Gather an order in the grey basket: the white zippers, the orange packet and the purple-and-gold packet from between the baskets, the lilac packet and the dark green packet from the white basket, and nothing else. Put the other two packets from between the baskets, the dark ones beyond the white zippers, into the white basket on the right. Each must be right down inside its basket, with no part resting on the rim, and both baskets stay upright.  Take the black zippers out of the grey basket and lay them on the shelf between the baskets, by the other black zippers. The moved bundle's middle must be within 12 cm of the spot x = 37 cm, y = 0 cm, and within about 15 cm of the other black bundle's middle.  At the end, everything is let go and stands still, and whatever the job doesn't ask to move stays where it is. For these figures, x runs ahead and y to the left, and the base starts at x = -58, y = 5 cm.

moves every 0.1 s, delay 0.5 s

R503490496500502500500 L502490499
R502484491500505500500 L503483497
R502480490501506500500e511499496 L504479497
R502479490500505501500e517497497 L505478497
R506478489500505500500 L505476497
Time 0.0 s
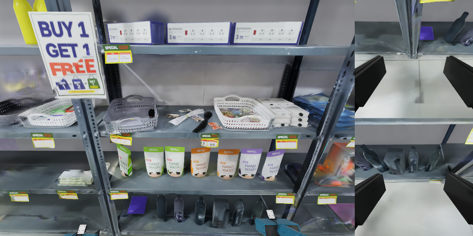C525 R607700384501568574600500499073e612658253 L399708373500566575600501500072e395661241 E500524

R504476489501506500500 L505475496
R503475488501507500500e501500499 L506473496501500500500
R504473488501507500500e502499502 L506471497
R506470487500507500500 L506469496
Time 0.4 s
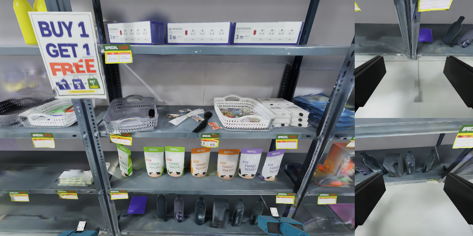C525 R610690381508567574600499490073e614658252 L401699372500567575600500500072e395661241 E500524

R506468486500508501500 L507466497
R506464486502509500500 L508463497
R507463485502510500500 L509463498501500501500
R502478490500505501500 L505477497
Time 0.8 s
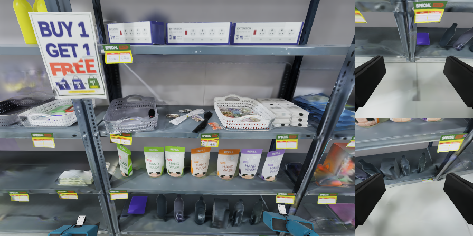C525 R613678376516565574598499480073e615658252 L403688371500566575600500500072e396661243 E500524

R503476490500505500500 L505476497501499501500e409464520
R502483492500504500500 L502482496500500500500e328430559
R502475490500506500500 L500474493499503503500e301352629
R508464484500510500500 L498468493500501505500e373366611
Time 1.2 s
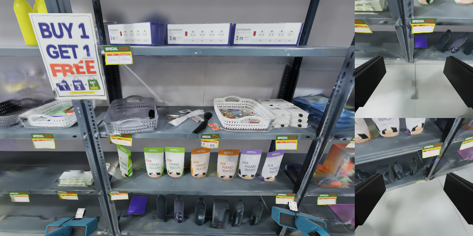C525 R618666370525564573595499468073e613657252 L406676370500565576600500500072e395660247 E500524

R503475491501506501500 L481474488498499506500e427392567
R503473490501506500500 L484471495501499506500e477440523
R503482490500505500500 L498476496500500502500
R503472490501506500500 L506472499502499501500
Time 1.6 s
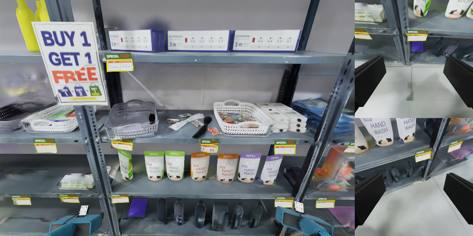C525 R621663370530563571592499462073e612657256 L414672372502564577600496501072e371651258 E500524

R503481490499505500500 L503476497500500500500
R504472490501506500500 L508473499502500500500
R503480491500505500500 L502477497500500501500
R497493498 L502488495
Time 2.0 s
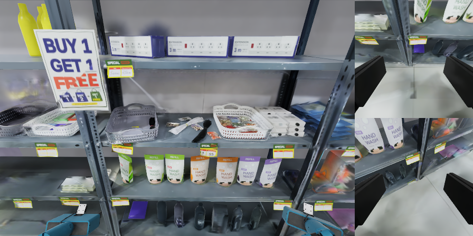C525 R625653361539562569587500450073e607653252 L412663367500564577600500500072e342621281 E500524

R502481491499505500500 L503478500502499501500
R503481491500505500500 L503478498500500500500
R504471490501506500500 L507473499501499500500
R503481490499505500500 L503476497500500500500
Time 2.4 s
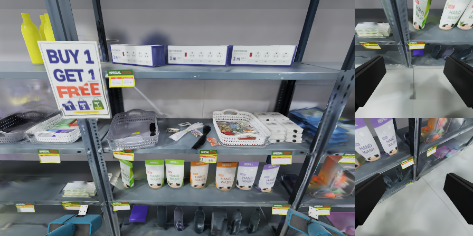C524 R623657362546561565582500442073e599657255 L409666374500563578600500499072e338626288 E500524

R503473491501506500500 L508472498501500500500
R503481491500505500500 L501476496499500501500
R504473490500506500500 L507473498501500501500
R503481491499505499500 L502476496500501500500
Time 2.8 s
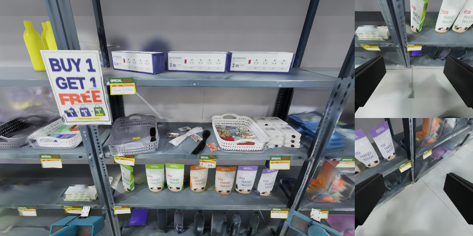C525 R627658353550561562578500437073e601659249 L412668366500563577600500500072e343629280 E500524

R503474491501506500500 L507473498501499500500
R502482491500504500500 L501477496499500500500
R503475491500505500500e502474499 L507474498501500500500
R503483491499505500500e504475496 L501478497500500500500
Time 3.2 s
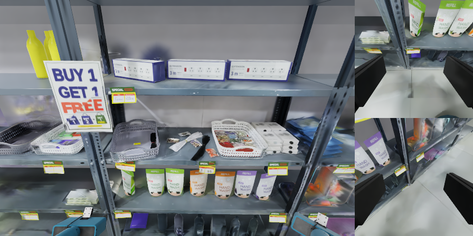C525 R632656350556560556571500430073e600656249 L415665368499563578600502500072e347629282 E500524

R504476492501505499500 L506475497500500500500
R502484492500504499500 L501480497499500500500
R503477491500505500500 L505475499501500500500
R502484492499504500500 L501480498500500501500
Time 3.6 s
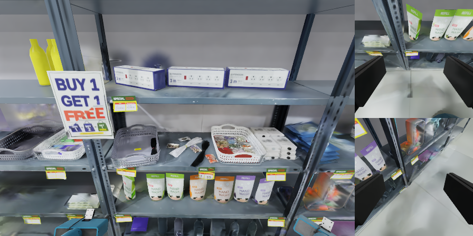C524 R632658347561560552565500424073e597657248 L416667368499562578600501500072e347632283 E500524

R502479493500505500500 L505478498500500500500
R501486493500504500500 L502483498
R502479492501505500500e503480502 L505478498
R501486494500503500500e506482500 L503484498
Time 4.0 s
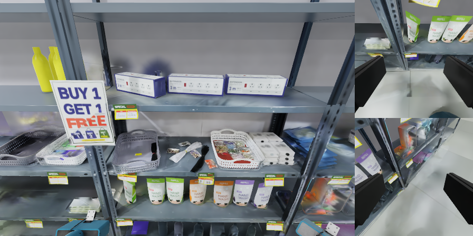C524 R635660343565558549560500420073e598660246 L418670364500563578600500500072e349636279 E500524

R502481495500503500500 L503478497
R505475489499506500500 L504474498501499501500
R502482493500504500500 L503480498500501500500
R501484494500504500500 L503480497
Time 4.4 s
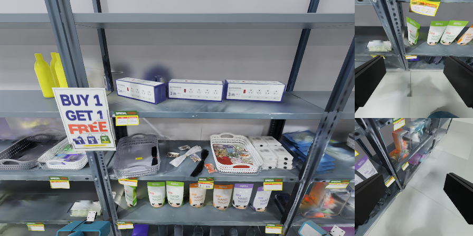C525 R634661340569558544554501416073e594660247 L417671365500562578600500499072e347638280 E500524

R504478490499506499500 L503475497
R504474490500506499500 L505472497
R504476490500506500500e503473500 L504473497
R503477491500505500500e504473500 L504474497
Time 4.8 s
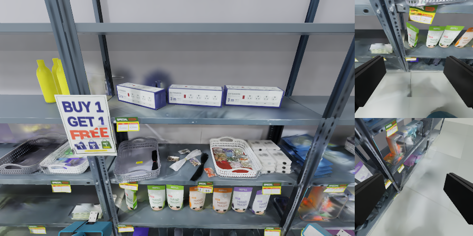C525 R640657335572557540548501412073e598656245 L422667362501562579600500499072e353637277 E500524

R504477492500505499500 L504475497
R501487495500503500500 L502485498
R498496499 L500494499
R497501500
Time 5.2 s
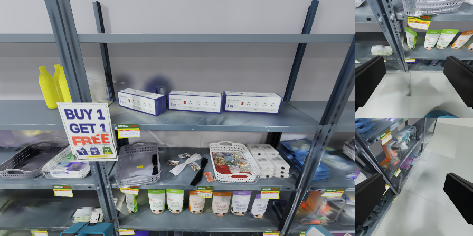C525 R646663330576556534540501409073e601663244 L427673361501562579600500499072e358644276 E500524

R497501500
R497501500
R497501500
R498501500
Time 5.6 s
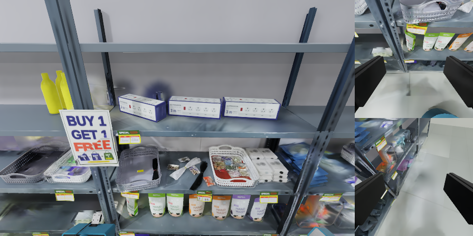C525 R645662323578555528534501406073e598661241 L426671359502562578600500497072e356643276 E500524

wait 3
B505501506
B510503511
B514504514
B518506517
B519507518
B519507518
B519507519
B518506519
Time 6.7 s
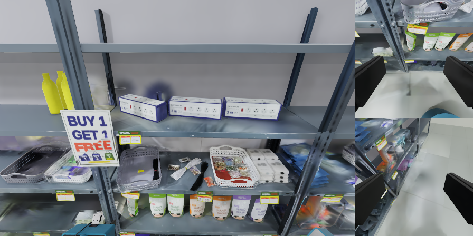C525 R644662324578556528534501406073e598661242 L426672359502562578600500498072e356643275 E500524

B518506519
B518506518
B519507518
B519507518
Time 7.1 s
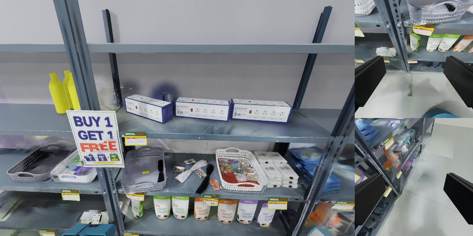C525 R645661332577556530536501407073e600659249 L425670363500562578600500500072e358642277 E500524

B519507519
B519507519
B519506519
B519506519
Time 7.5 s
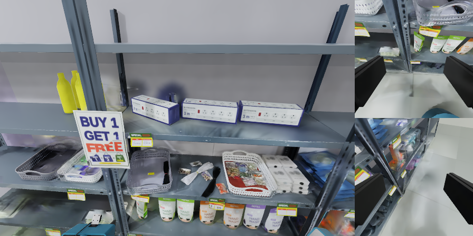C525 R643662334577556530536501407073e598661250 L423671364500562578600500500072e355643279 E500524

B519506518
B518507518
B518507518
B518507519
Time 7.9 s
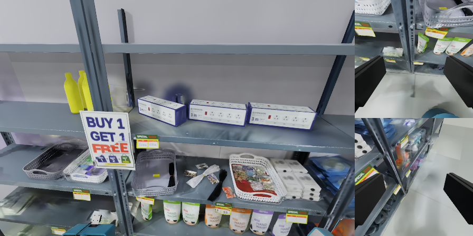C525 R647662335578556530535501406073e602661252 L428671367501562578600500499072e359643283 E500524

B519506519
B519506519
B519506519
B519506519
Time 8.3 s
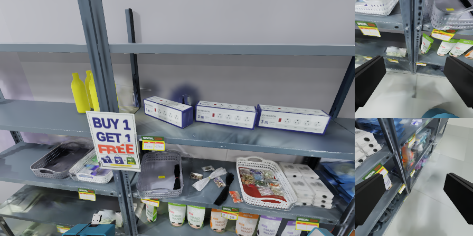C525 R645660332577556530536501407073e600659249 L425669363500562578600500500072e357641278 E500524

B519507518
B519507518
B519507518
B519506519
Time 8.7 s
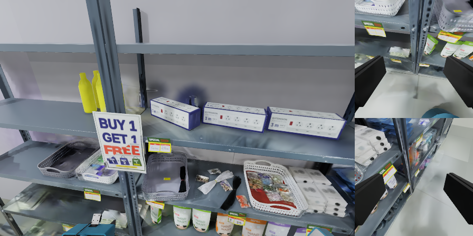C525 R640660330577556530536501407073e596659247 L421669361500562578600500500072e353641276 E500524

B519506519
B518506519
B518506518
B518506518
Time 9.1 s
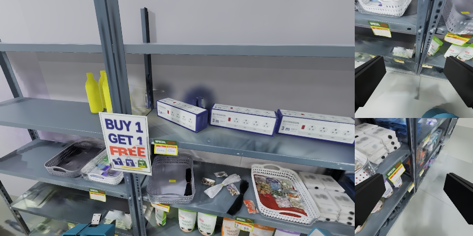C525 R647662332577556530536501407073e602660249 L427671362500562578600500500072e359643276 E500524

B519506519
B519506519
B519507519
B519507518
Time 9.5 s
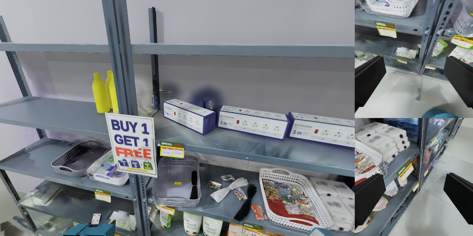C525 R641662332578556529535501406073e596661249 L422672365501562578600500499072e354644281 E500524

B519507518
B519506519
B519506519
B519506519
